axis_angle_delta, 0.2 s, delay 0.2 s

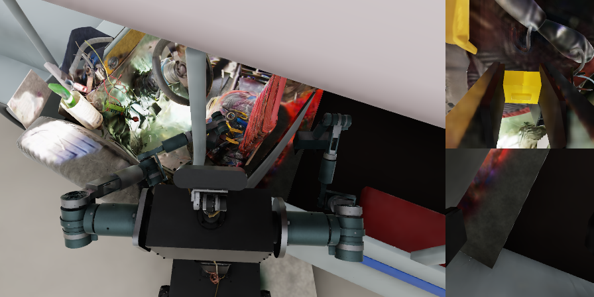R 433 -406 137, 3 2 -100, 4 -100 -2, 80. L 526 28 52, 15 5 -99, -95 28 -13, 21. Camera -170 -35 1263, 47 2 -88, 5 -100 1

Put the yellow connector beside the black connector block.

right position: 0.0 0.0 0.0
left position: 0.3 0.2 0.1; rotation: 0.46 -0.36 -0.81 1.3; gripper: 1.0
